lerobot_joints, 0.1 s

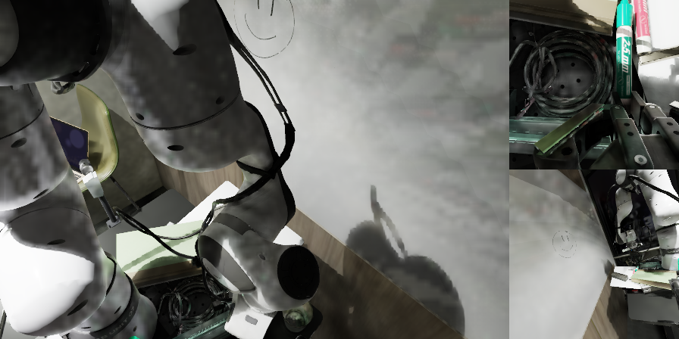R joints -12 6 -24 -167 42 147 30, 213 -103 58, -2 45 -89, 95 -27 -16, 17. Camera 31 -362 757, 50 51 -70, 71 -70 0
{"j1.pos": -11.9, "j2.pos": 6.0, "j3.pos": -24.5, "j4.pos": -166.5, "j5.pos": 42.5, "j6.pos": 146.5, "j7.pos": 30.4, "grip.pos": 19}

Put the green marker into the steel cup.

{"j1.pos": -11.8, "j2.pos": -4.2, "j3.pos": -26.7, "j4.pos": -166.4, "j5.pos": 19.7, "j6.pos": 142.4, "j7.pos": 53.9, "grip.pos": 0}
